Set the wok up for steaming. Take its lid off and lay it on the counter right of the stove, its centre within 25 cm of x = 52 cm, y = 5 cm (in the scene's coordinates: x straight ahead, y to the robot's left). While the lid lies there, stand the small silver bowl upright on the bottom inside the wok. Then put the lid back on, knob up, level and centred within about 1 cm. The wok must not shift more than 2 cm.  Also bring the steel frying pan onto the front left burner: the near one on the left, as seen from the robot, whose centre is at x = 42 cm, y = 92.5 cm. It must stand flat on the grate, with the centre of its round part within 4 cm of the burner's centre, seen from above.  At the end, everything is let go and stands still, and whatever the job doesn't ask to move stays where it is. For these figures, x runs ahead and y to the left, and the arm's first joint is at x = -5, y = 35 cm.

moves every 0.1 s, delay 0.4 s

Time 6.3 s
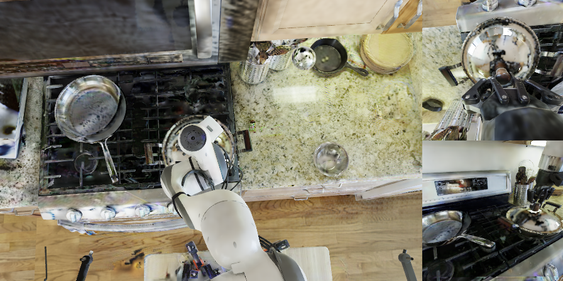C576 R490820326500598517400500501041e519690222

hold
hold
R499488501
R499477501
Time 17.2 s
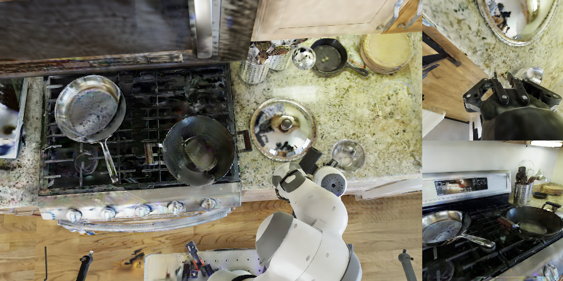C576 R605848307519595526557468575033e550700240

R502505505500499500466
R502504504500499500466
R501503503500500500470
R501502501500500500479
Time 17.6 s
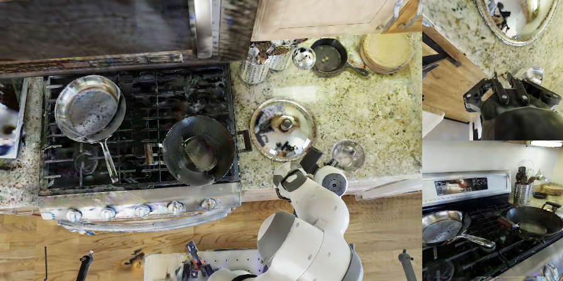C576 R605849307519595526557468575031e551701241

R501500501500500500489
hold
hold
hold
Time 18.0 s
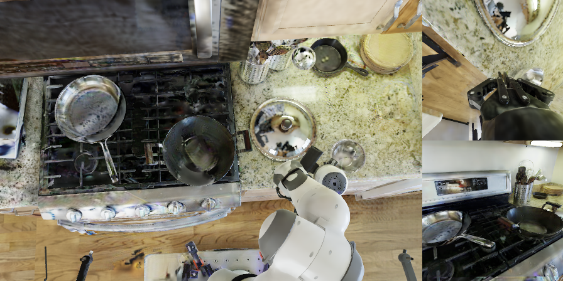C576 R605850308519595526557468576002e551702241

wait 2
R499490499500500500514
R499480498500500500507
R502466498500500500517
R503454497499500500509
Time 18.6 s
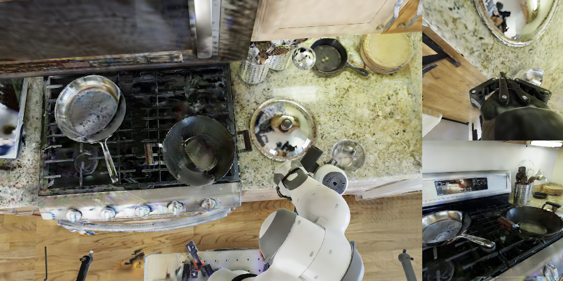C576 R605850308519595526557468576001e551701241

R509453498499502501524
R516456500499504502515
R519468500499505502521
R521479500499506502513
